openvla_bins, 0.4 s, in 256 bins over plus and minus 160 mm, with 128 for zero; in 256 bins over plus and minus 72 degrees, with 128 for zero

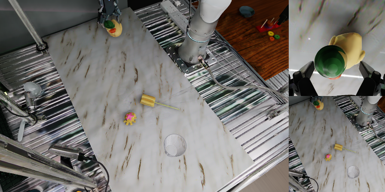R -200 -426 1129, -3 46 89, 82 -50 29, 88. Camera 896, 3 -46 -89

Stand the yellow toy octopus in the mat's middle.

129 126 117 128 128 128 233
